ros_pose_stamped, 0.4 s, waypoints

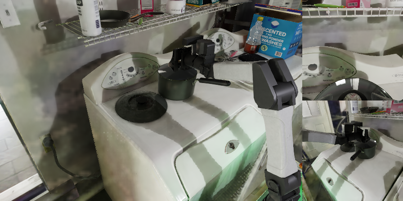R 615 -125 158, 99 -9 -11, -9 -100 0, 74. Camera -25 518 583, 64 -50 -58, -61 -79 0
pose: {position: {x: 0.6147, y: -0.1252, z: 0.1581}, orientation: {x: 0.745, y: -0.031, z: 0.665, w: 0.031}}
gripper: {position: 0.0738}

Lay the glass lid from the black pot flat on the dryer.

gripper: {position: 0.0326}
